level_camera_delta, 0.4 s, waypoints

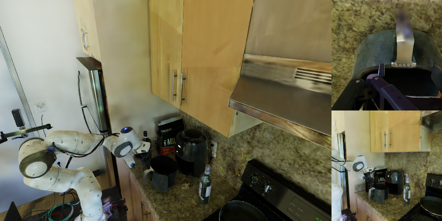R -135 839 920, 27 95 18, -54 0 84, 70. Camera 1056, 0 42 91, 100 0 0

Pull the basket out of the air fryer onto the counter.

R499497500499499500499
